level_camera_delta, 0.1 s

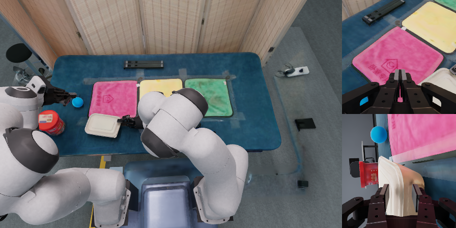R -267 1028 477, -93 35 15, 34 94 -5, 32. L -474 832 530, 50 70 50, 71 0 -71, 1. Camera 1081, 1 89 46, 100 -1 0

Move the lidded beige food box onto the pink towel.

R500500500500500500497 L500500500500500500499
